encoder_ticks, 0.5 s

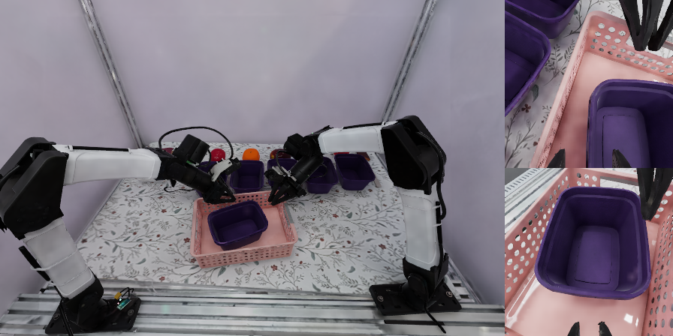R joints 33 117 86 -54 -54 -81, 258 -66 111, -38 72 -58, 89 46 -1, 12. L joints -39 98 65 -21 28 16, 279 66 119, 11 -70 -71, -92 -34 19, 32. Camera -225 11 638, 78 -3 -63, -5 -100 -2
2420,3374,3030,1438,1429,1128,12,1602,3163,2789,1815,2369,2226,32

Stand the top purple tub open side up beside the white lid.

2420,3374,3030,1438,1429,1128,11,1600,3173,2777,1827,2381,2231,32
